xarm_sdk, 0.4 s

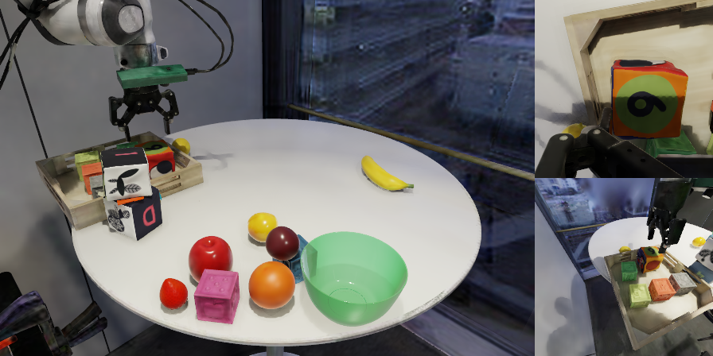R 539 293 110, -2 0 -100, -98 22 2, 88. Camera 185 -490 448, 60 64 -48, 72 -69 0
arm.set_servo_cartesian([538.8, 293.1, 110.0, 178.9, -0.2, -102.7])
arm.set_gripper_position(850)

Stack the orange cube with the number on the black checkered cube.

arm.set_servo_cartesian([544.1, 296.0, 68.7, 179.4, 0.3, -101.3])
